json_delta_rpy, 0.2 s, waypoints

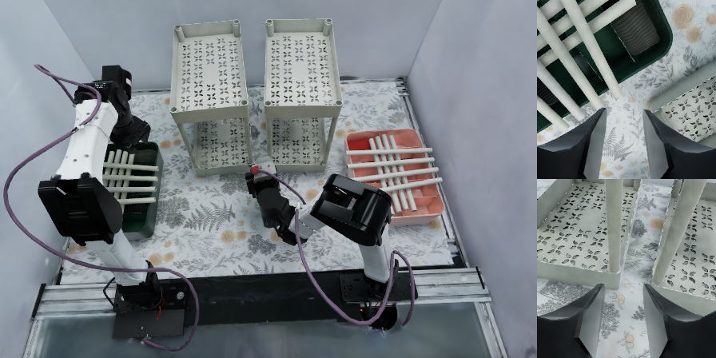R 331 5 100, 98 21 -5, 21 -98 4, 35. L 373 333 192, 26 29 -92, 85 -52 8, 35. Camera -173 -25 929, 49 0 -87, -4 -100 -2

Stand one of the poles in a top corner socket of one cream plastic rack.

{"right": {"position": {"x": 9.2, "y": 15.4, "z": 26.4}, "rotation": {"roll": 4.1, "pitch": -5.1, "yaw": -1.1}, "grip": 0.38}, "left": {"position": {"x": -14.3, "y": 22.1, "z": -9.8}, "rotation": {"roll": -10.5, "pitch": 10.7, "yaw": 13.3}, "grip": 0.38}}
